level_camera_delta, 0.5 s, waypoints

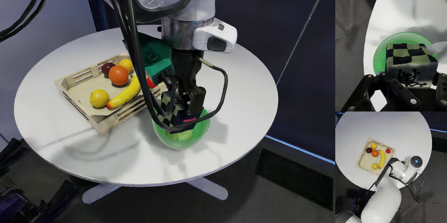R 30 323 340, -3 100 -2, -45 0 90, 73. Camera 444, 1 70 71, 100 -1 0

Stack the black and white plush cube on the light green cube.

R508504504502500497515
